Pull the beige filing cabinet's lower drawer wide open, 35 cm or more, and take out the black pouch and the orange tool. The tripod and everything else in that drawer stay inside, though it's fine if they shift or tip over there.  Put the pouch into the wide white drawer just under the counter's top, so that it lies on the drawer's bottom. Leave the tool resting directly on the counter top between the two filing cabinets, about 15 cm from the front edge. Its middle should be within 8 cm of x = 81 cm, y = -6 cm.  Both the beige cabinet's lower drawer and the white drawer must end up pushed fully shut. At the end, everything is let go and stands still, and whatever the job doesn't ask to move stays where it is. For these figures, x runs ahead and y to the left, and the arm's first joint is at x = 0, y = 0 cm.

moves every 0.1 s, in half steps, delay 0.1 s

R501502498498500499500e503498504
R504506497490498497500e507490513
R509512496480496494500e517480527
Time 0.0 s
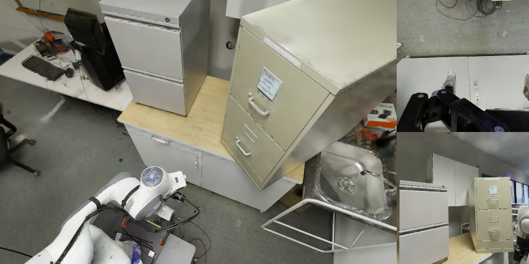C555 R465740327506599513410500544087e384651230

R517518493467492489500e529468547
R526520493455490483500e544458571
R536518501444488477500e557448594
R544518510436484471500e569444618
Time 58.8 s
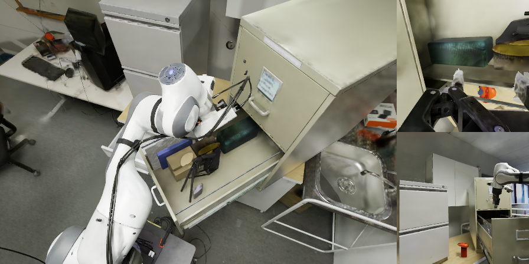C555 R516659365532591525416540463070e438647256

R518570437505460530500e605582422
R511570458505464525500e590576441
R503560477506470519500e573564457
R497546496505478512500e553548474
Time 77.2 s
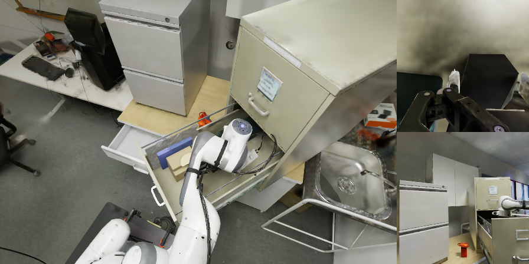C555 R522723361488599511420497441079e467670253

R480500494
R481500497
R486506501503502504500
R491510504
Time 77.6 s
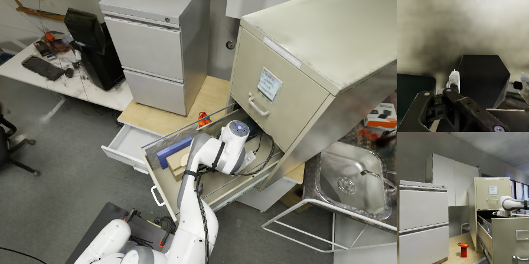C555 R520724359488599510419497441079e466670250

R492512507
R494514511503502504500
R496518512502500505500
R499520511
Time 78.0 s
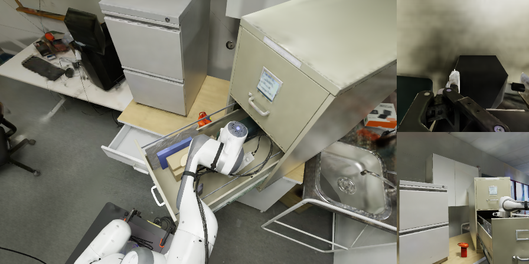C555 R518725359488599510419496441079e466670250

R501520514502500505500
R502522517502500505500
R500520521503500506500
R500520521502500508500
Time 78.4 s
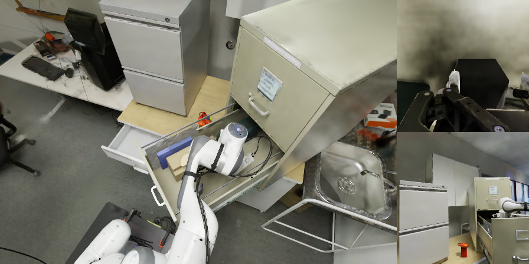C555 R519728359487599508419494441079e467670250

R502520522502500508500
R501520523502500508500
R501514523503500506500
R502506522505500507500
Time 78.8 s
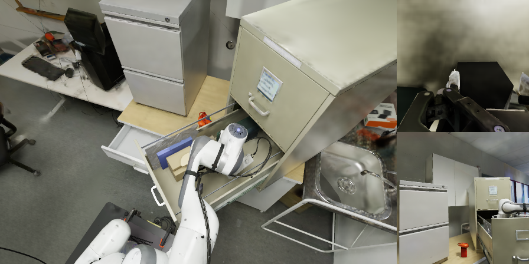C555 R518731359486599507419492441079e467670251

R502502522506500506500
R503500520506502506500
R503500520506502506500
R503500520506500506500
R504500518506500506500
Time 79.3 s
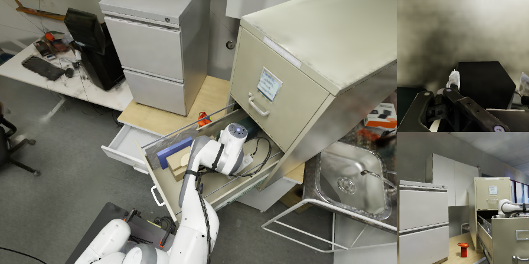C555 R518731359486599507419493442079e468671252

R501500514504500505500
R502500510
R500498504
hold
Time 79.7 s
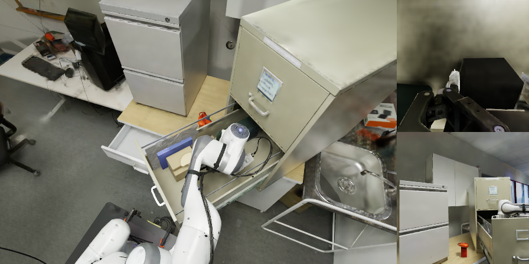C555 R519732362484598509419492441079e469672252

R496498498
R497498496
R497498496
R497498496
R497498496
R497498496
R497498496
R497498496
R497498496
R497498496
R497498496
R497498496
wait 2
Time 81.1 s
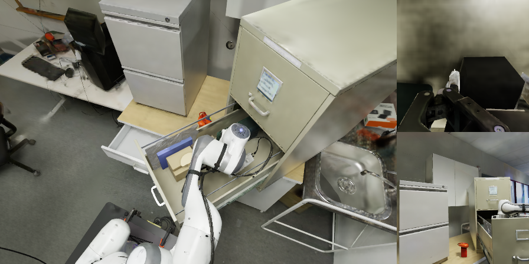C555 R519731362484598509419492441079e469672253

hold
hold
hold
hold
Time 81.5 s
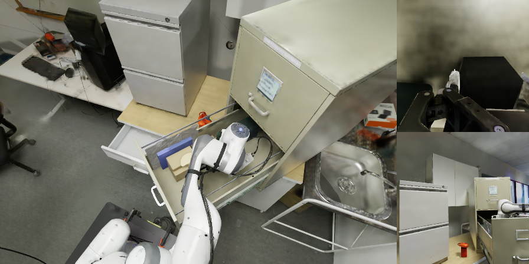C555 R519731362484598509419492441079e469672253

hold
R501502498500500500460
R501502498500500500460
R501502498500500500460
R501502498500500500460
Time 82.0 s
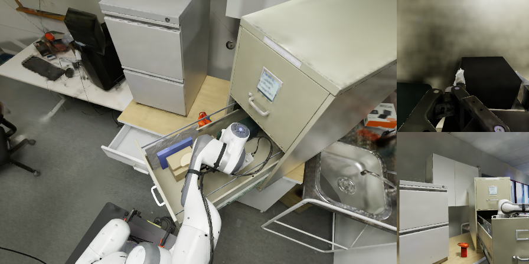C555 R519731361484598509419492441055e469672253

R500504500499500502460
R500504500499500502460
R500504500500500500460
R500504500
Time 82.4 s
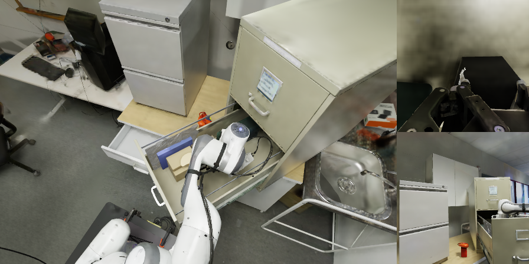C555 R519731361484598509419492441054e469672253

R500504500
R500504500
R500504500
R500504500
R500504500
R500504500
R500504500
R500504500
R500504500
R500504500
R500504500
R500504500
R512502507
R523498512
R535492519
R546486524
R546466524503498499490
R543446521505498496490
R535424516506498492490
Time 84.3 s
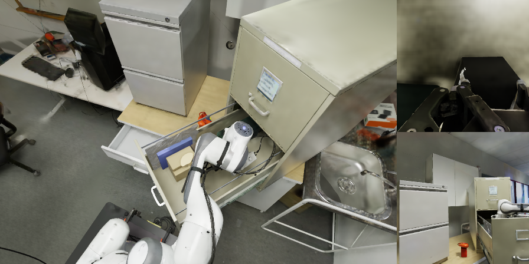C555 R523731364484598510419493442054e470672256

R528406511507498490490
R521398507507498490490
R516394504507496488490
R512414502505496491490
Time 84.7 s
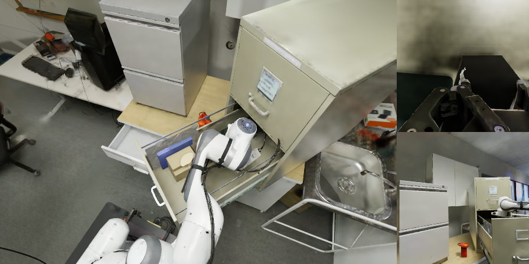C555 R526722365488598513418497442054e469671257

R510436498504496493490
R508454498
R506464497
R505466498
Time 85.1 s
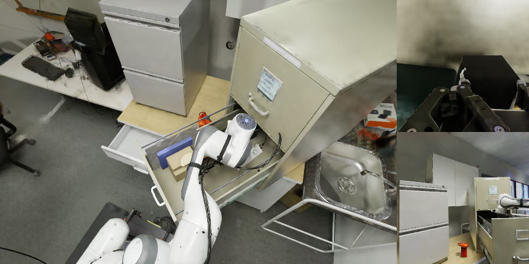C555 R526718365490599514419500442054e468670258

R505466498
R503468499
R501476498
R500488500
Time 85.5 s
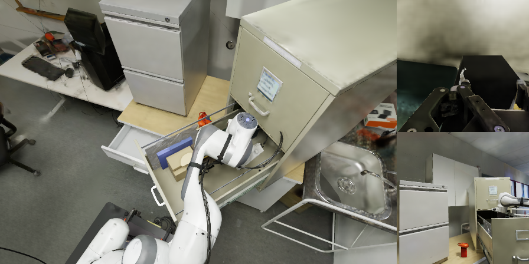C555 R527714365490598515419501441054e468669258

hold
hold
hold
hold
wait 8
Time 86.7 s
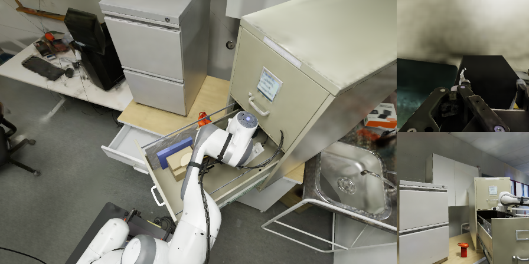C555 R527714365490598515419501441054e468669258

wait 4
R501474498502502496490
R499450497506502494490
R497414494507502490490
R495384488512502486490
